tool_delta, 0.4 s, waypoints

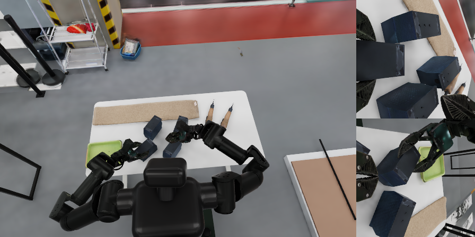R -88 1234 561, -79 60 9, 11 0 99, 0. L -234 1311 536, 57 62 55, 70 0 -72, 62. Camera 1408, -1 87 50, 100 2 0

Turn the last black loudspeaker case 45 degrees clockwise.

R499500499501499499500 L503500498500500500521
